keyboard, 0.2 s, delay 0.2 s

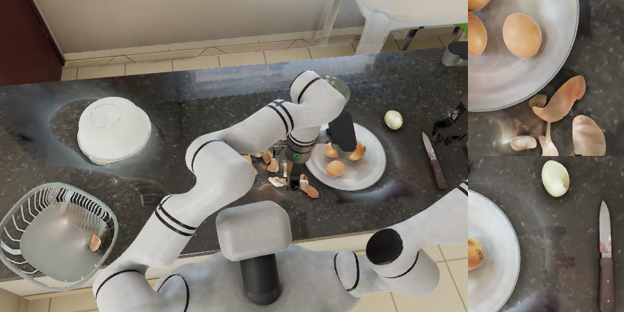R 488 720 478, 1 100 0, 100 -1 1, 20. L 137 811 415, 0 100 1, -1 1 -100, 16. Camera 883, 0 85 52, 100 0 0

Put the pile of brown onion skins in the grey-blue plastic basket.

L> a27 r8 s5 x16
